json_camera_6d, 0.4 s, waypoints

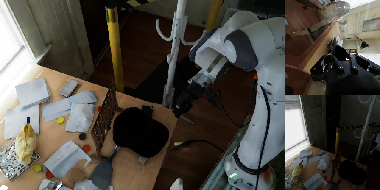R 155 87 1183, -64 76 -12, -33 -42 -85, 52. Camera 1144, 0 -56 -83
{"arm": {"position": [0.155, 0.087, 1.183], "rotation": [0.692, 0.501, -0.520, -0.331, -0.419, -0.845], "gripper": 0.052}}

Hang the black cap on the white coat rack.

{"arm": {"position": [0.143, 0.106, 1.213], "rotation": [0.689, 0.511, -0.514, -0.208, -0.540, -0.815], "gripper": 0.052}}
